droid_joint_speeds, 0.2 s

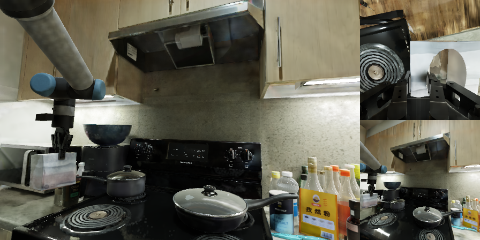R joints -164 -82 99 -108 -90 -142, 476 278 222, 0 0 -100, 37 93 0, 25. Camera -132 -323 303, 98 19 10, 18 -98 3

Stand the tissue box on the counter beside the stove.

[0.09, 0.03, -0.03, -0.02, 0.00, -0.08, 0.70]
